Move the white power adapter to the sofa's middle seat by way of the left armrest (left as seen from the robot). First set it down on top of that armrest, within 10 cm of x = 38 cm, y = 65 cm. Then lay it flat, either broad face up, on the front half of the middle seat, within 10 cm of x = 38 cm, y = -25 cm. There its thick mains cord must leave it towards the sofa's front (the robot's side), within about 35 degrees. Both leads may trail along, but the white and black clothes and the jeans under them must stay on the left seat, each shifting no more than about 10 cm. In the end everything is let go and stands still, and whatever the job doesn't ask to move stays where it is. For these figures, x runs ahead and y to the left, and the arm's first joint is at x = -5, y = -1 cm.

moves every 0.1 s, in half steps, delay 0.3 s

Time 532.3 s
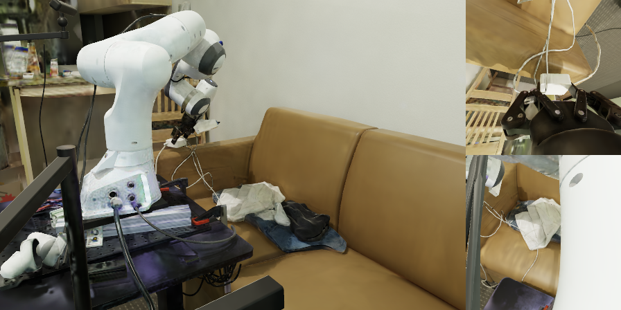C518 R435620674454583532442500418072e467509551

R492496510
R492496510
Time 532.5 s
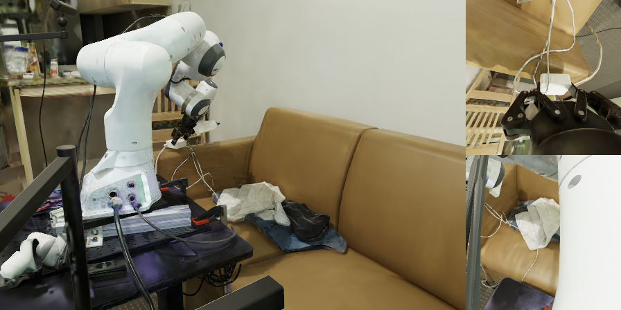C518 R435621674454583532442500418072e467510551

R496496507
R497498505
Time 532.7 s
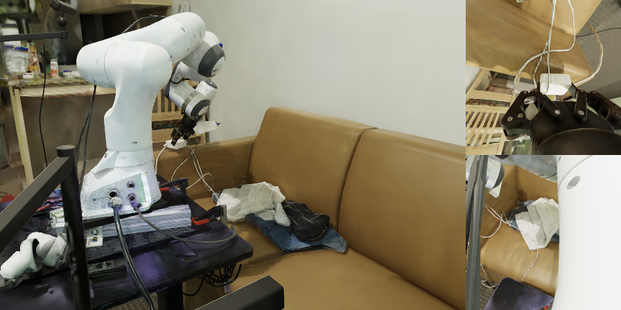C518 R435621674454583532442500418072e467511551

hold
hold
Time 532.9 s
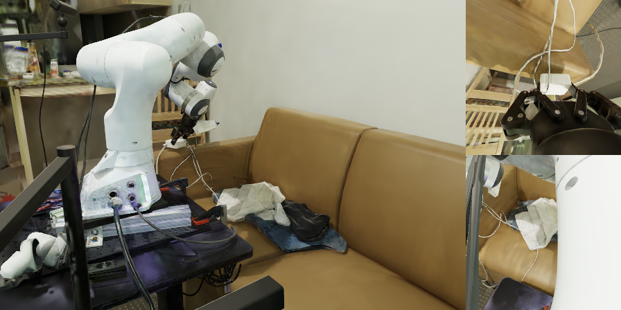C518 R434621675454583532443500418072e466511551

hold
hold
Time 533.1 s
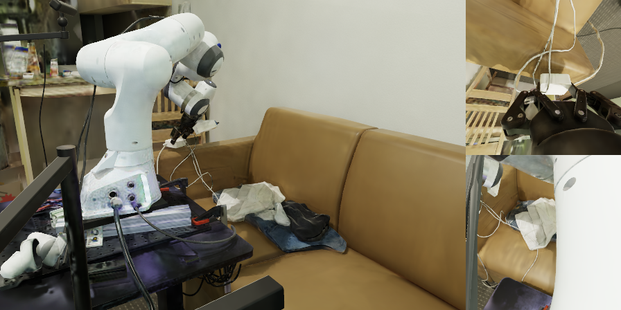C518 R434621675454583532443500418072e466511551

hold
hold
